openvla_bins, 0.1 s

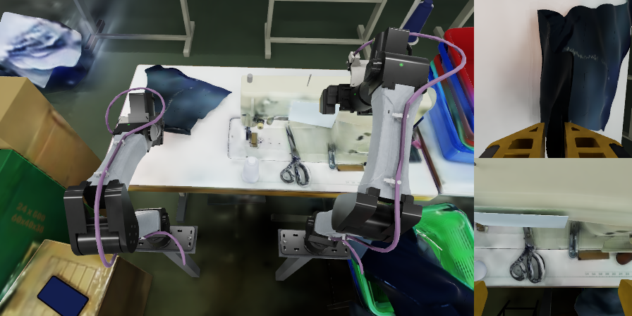R 280 -130 690, 1 4 100, 100 3 -2, 93. L -263 -98 872, -14 -18 97, 9 -98 -16, 9. Camera 838, 0 -50 -86

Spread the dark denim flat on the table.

128 128 128 128 128 128 255 127 136 130 128 129 128 0
